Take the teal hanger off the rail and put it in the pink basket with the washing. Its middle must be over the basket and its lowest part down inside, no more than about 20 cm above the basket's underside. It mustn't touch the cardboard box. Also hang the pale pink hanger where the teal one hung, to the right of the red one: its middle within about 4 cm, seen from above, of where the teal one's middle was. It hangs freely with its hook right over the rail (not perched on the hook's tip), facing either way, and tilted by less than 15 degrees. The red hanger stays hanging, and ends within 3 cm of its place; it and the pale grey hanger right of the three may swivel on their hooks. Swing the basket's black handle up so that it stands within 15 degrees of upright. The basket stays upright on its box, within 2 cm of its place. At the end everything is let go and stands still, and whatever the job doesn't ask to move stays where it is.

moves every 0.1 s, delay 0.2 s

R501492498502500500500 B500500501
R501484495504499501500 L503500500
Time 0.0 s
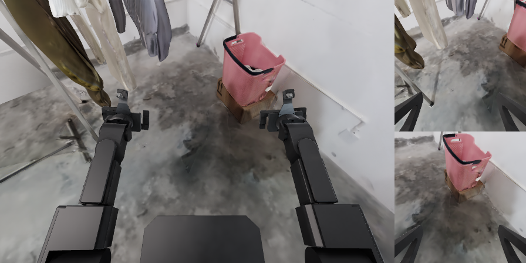C560 R575631345508555583599487499099e581605227 L442630345493553585599516499099e435605227

R505464489510498502491 L503500500
R509450483514497503491 L502500500
R514438479517497502486 L502500499
R513432479518497502491 L502500499
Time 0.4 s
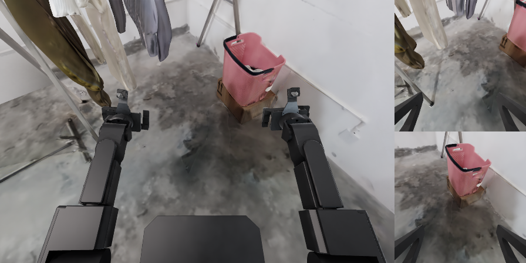C560 R576623343505548588600490500092e583605224 L442630345493553585599516499099e435605227

R512431478518497502487 L502499500
R511431478519497502492
R511433478518497502487
R511433478518497502492
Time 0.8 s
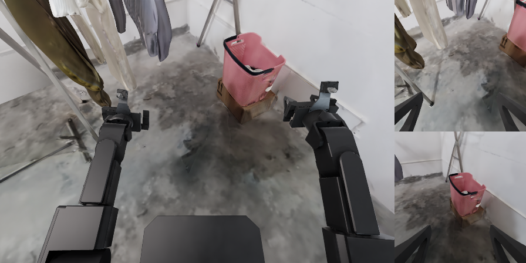C560 R580599336500525597600495502074e588603214 L442630345493553585599516499099e435605227

R510432477518497501487
R510434476518497501492
R509436477517497502488
R509440479516497501492
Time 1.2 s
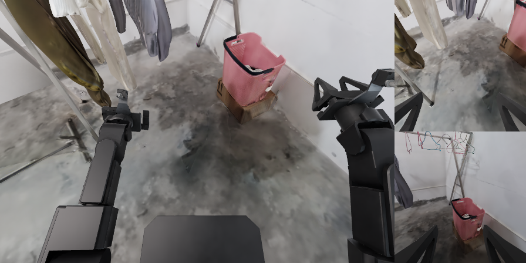C560 R585574328495500600600499505057e593601208 L442630345493553585599516499099e435605227

R506448482514497500491
R505458485511498500495
R502472489507498500500
R501479492505498500500
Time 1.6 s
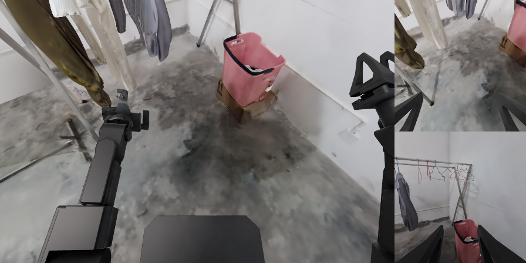C560 R588553321492480598600500508043e597599206 L442630345493553585599516499099e435605227

R499488496503499500500
R498493498
R498496498
R497497498
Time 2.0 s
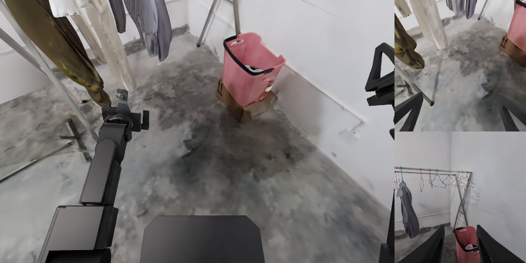C560 R589547319491475596600501509042e598598206 L442630345493553585599516499099e435605227

R498496498
R498497499
R499498499
hold
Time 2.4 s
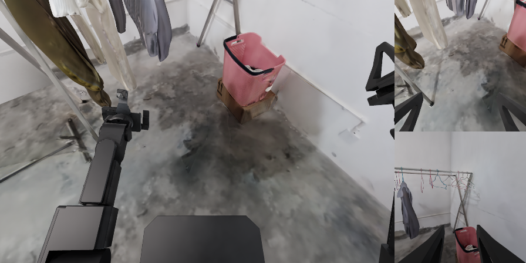C560 R589547319491474596600501510042e598598206 L442630345493553584599516499099e435605227

hold
hold
hold
hold
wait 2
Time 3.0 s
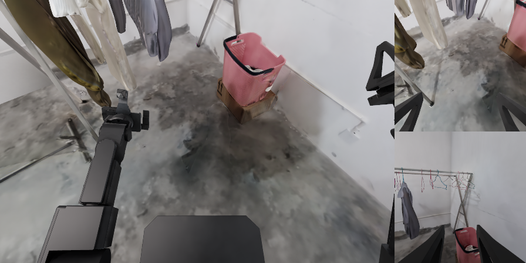C560 R589546318491474596600501510042e598598206 L442630345493553584599516499099e435605227

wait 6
B503496504
B507493507
B510489510
B513486512
B514484512
B514484512
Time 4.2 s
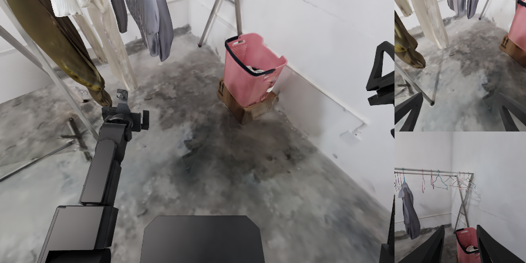C560 R589546319490474596599501510042e599598206 L442630345492553584599516499099e435605228

B514484512
B514484512
B513484512
B513484512
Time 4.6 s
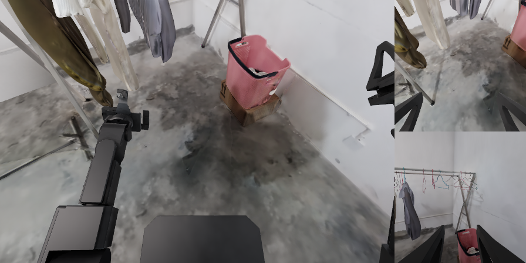C560 R585544323490474596599500511042e596596210 L438628348492553584599516500099e432603230

B513484512
B514484512
B514484512
B514484512
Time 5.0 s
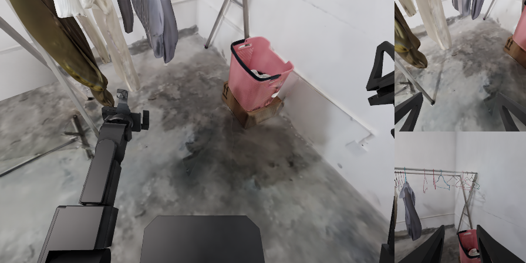C560 R586549322490474596599500511042e596601210 L439632348492553584599516500099e432608230

B514484511
B514484511
B514484512
B514484512
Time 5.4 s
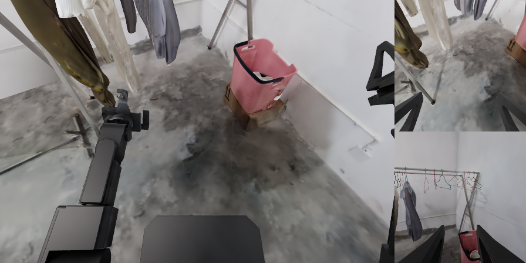C560 R583548324490474596599500510042e593600211 L437632350492553584599516499099e430608233

B514484512
B513484512
B513484512
B513484512
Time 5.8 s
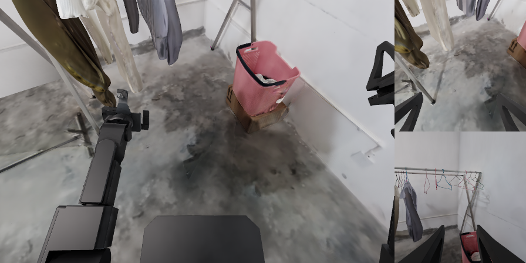C560 R586549320490474596599500511042e597602208 L439633346492553584599516500099e433609228

B513484512
B514484512
B514484512
B514484512
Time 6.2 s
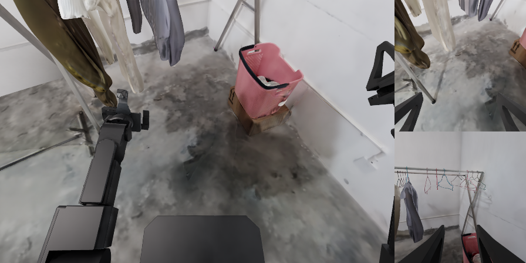C560 R588548325489474596599500511042e600600213 L442632350491553584599516500099e436608232

B514484512
B514484512
B513484512
B513484512
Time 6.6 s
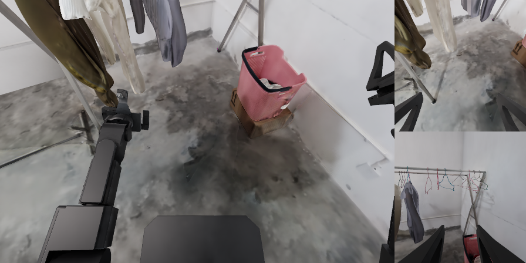C560 R586549316490474596599500510042e596601204 L439632342492553584599516499099e432608225

B513483512
B514483512
B514483512
B514484511
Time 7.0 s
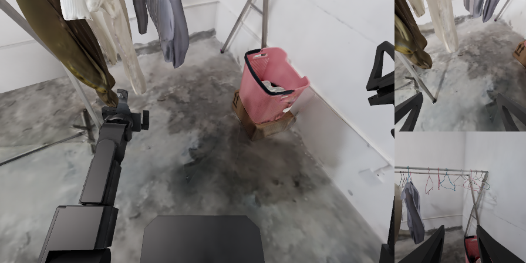C560 R587546324490474596599500510042e597598211 L440629350492553584599516499099e433605232

B514484512
B513484512
B513484512
B513484512
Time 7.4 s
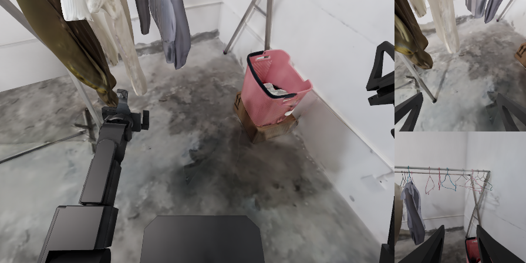C560 R583546322490474596599500511042e594598209 L436630347492553584599516500099e430605229

B513484512
B514484512
B514484512
B514484512
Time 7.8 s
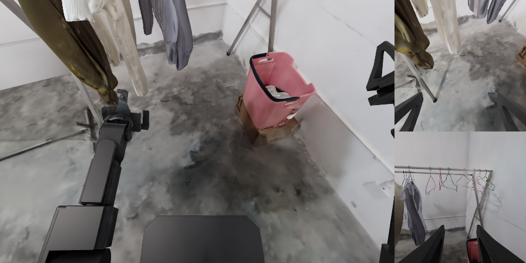C560 R586549321491474596600500510042e596601208 L440633347493553584599516499099e433608230

B514484512
B513484512
B513484512
B513484512
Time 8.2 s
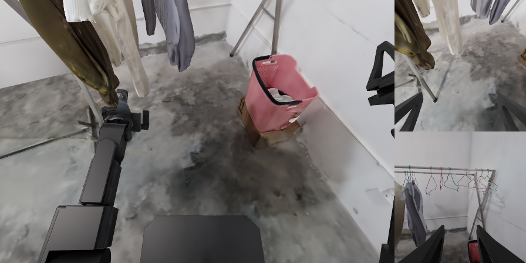C560 R587550324489474596599500512042e599602211 L440634347491553584599516501099e435609229

B513484512
B513483512
B514483512
B514483512
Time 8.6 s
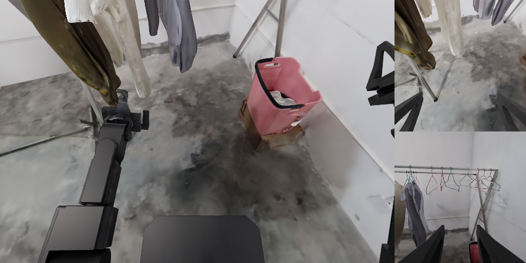C560 R590545324490474596599500510042e600597211 L443629350492553584599516499099e437604232

B514484511
B514484512
B513484512
B513484512
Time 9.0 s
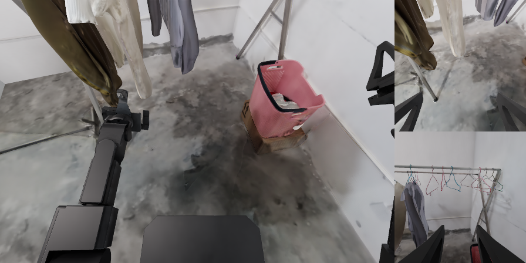C560 R587547324489474596599500512042e599599211 L440631348491553584599516501099e434606230

B513484512
B513484512
B513484512
B513484512
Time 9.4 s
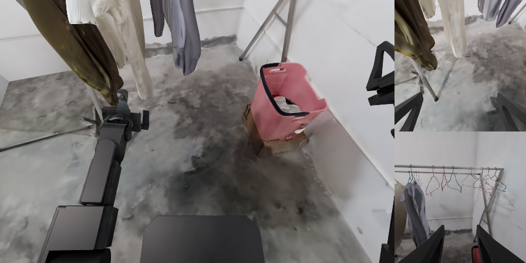C559 R586546328491474596600500509042e596598215 L440630355493553585599516498099e432605237

B513483512
B513483512
B513483512
B514484512
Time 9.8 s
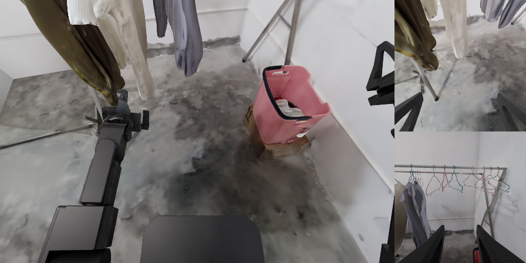C559 R585546322490474596599500510042e595598209 L439630348492553584599516499099e432605230

B514484512
B514484512
B513484512
B513484512
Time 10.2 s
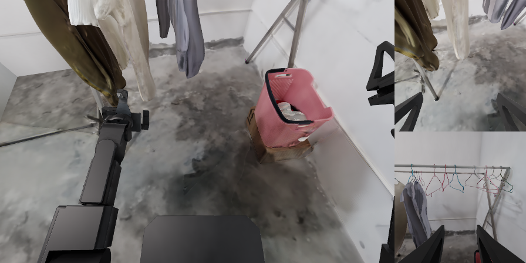C560 R590548324490474596599500511042e600600211 L443632349492553584599516500099e436607231

B513484512
B513484511
B513484511
B513483512
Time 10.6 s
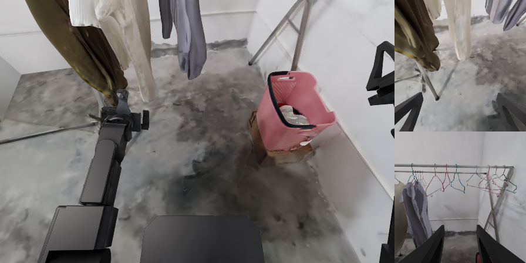C560 R582545326489474596599500511042e593597213 L435629351491553584599516500099e429605233

B513483512
B513483512
B513484512
B513484512
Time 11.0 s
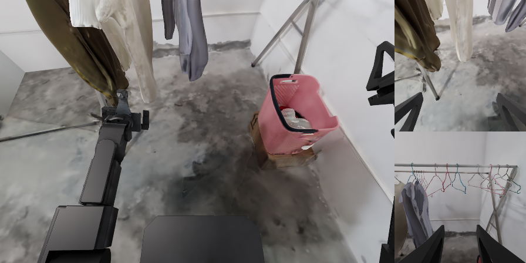C561 R584549322489474596599500511042e595601210 L437632347491553584599516500099e431608229

B513484512
B513484512
B513484512
B513483512
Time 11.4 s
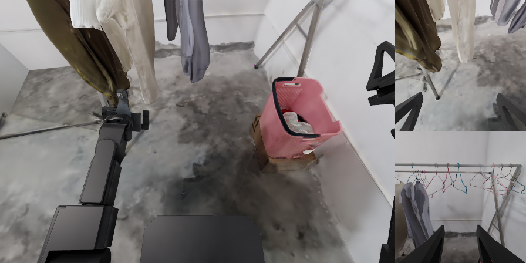C559 R585546325488474596599500512042e597598213 L438629349491553584599516501099e433605231

B513483512
B513483512
B513484512
B513484512
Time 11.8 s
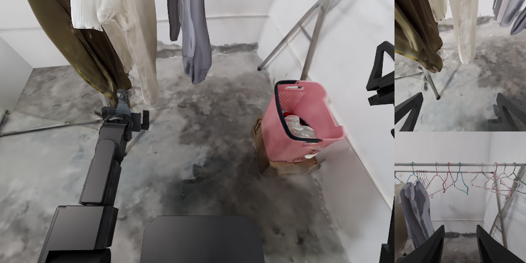C560 R591549322490474596599500510042e601602210 L445633349492553584599516499099e438609231

B513484512
B513484512
B513484512
B513483512
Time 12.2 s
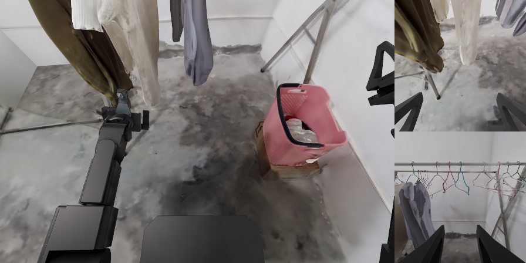C560 R587545320491474596600500509042e597597207 L441629347493553585599516498099e433604229

B513483512
B513483512
B513483512
B513484512
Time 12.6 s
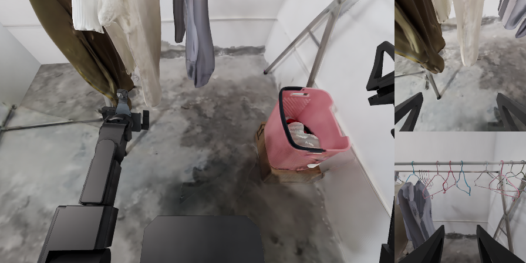C560 R584542323491474596600500510042e593594210 L438625350493553584599516499099e430601232

B513484512
B513484512
B513484512
B513484512
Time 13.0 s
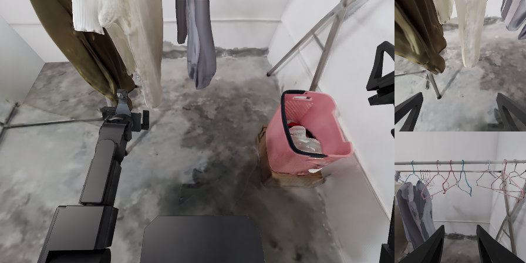C560 R585547322490474596599500511042e595599209 L438631347492553584599516500099e431606230

B513484511
B513484512
B513483512
B513483512
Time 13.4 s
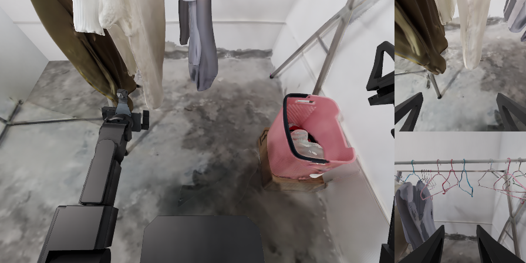C560 R586548319491474596600500510042e596600206 L440631345493553584599516499099e432607228

B513483512
B513483512
B513484512
B513484512
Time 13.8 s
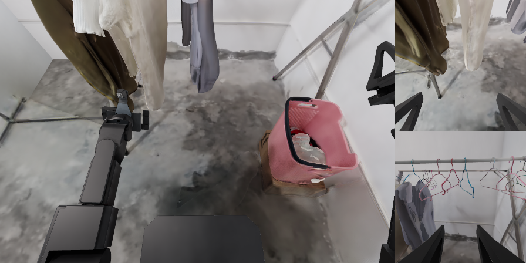C560 R586547322490474596599500511042e597599209 L439631348492553584599516500099e433606230

B513484512
B513484512
B513484512
B513484512
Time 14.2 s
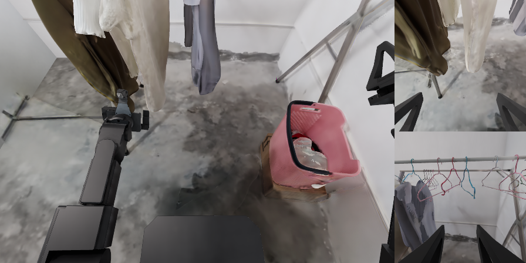C560 R588545321489474596599500512042e600597208 L441629345491553584599516501099e436604227

B513483512
B513483511
B513483512
B513483512
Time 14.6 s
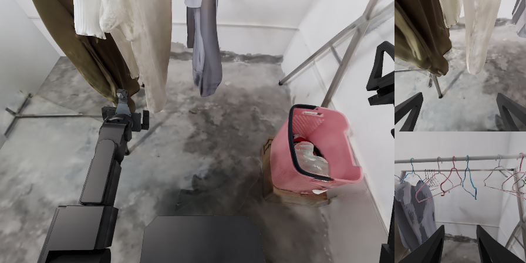C560 R585547324490474596599500511042e596600211 L438631349492553584599516500099e432607231

B512484512
B512484512
B512484512
B513484512
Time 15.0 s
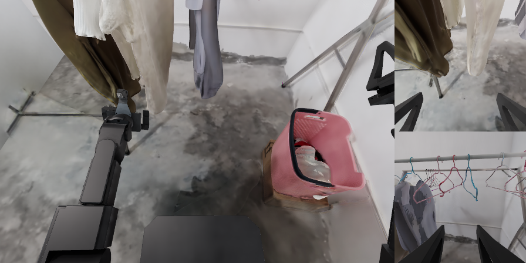C560 R585547321490474596599500511042e596599209 L439631347492553584599516500099e432606229

B513484512
B513484512
B513483512
B513483512
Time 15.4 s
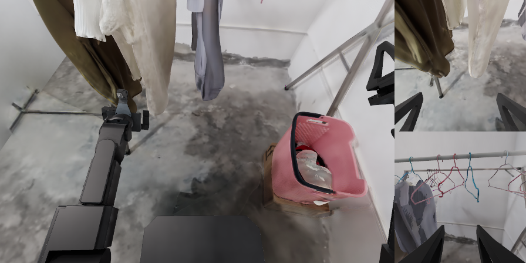C559 R590546326490474596599500511042e601598214 L444630351492553584599516500099e437605234

B512483512
B512483512
B512484512
B513484512
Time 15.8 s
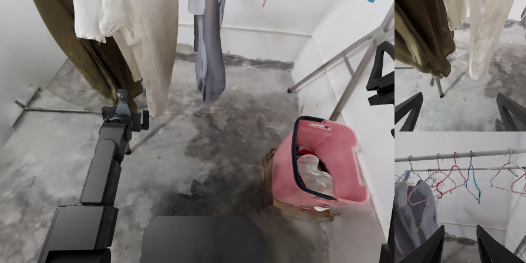C560 R585547324490474596599500510042e595599211 L438631350492553584599516499099e432606232

B513484512
B513484511
B513484511
B512484512
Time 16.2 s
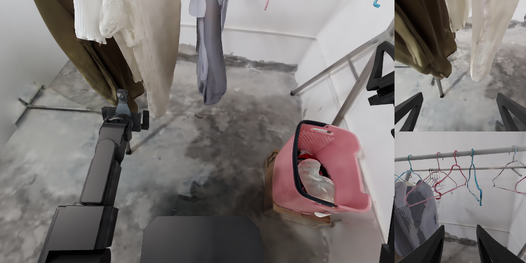C560 R589549322490474596599500511042e600602209 L442633347492553584599516500099e436609229

B512484512
B512483512
B512483512
B509487508
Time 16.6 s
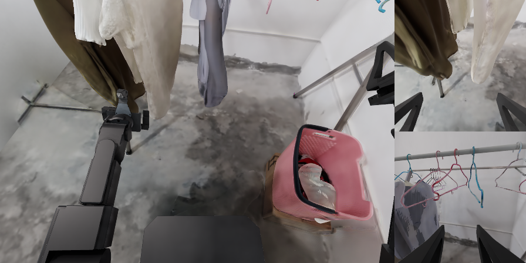C560 R585548324490474596599500511042e596600211 L438632349492553584599516500099e432607231

B506491505
B503495502
hold
hold
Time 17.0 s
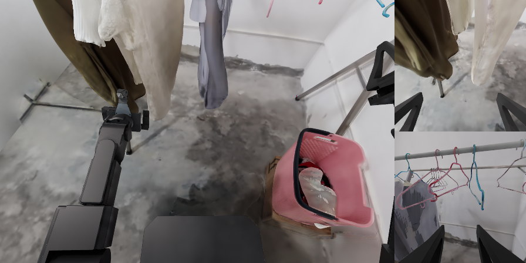C559 R588544323491474596600500509042e597596210 L442627350493553585599516498099e434603233

hold
R503497504496500499500
R507495508492500499500
R516481517487500497500
R523472525482500496500
